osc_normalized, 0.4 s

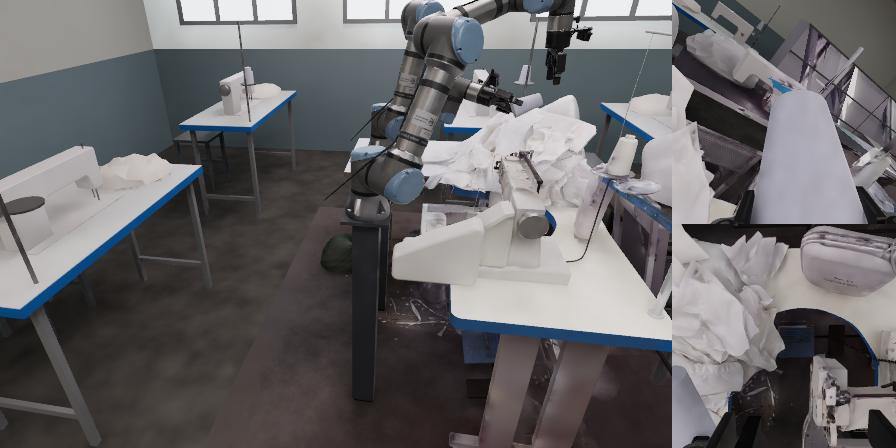R 604 59 514, 9 0 -100, 0 -100 0, 87. L 543 194 393, 89 -42 -20, -21 -75 63, 68. Camera 144 -1607 812, -17 86 -48, 98 18 -2

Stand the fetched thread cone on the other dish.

[0.000, 0.000, 0.000, 0.000, 0.000, 0.000, -1.00, 0.044, -0.127, 0.027, -0.043, -0.068, -0.050, 0.34]
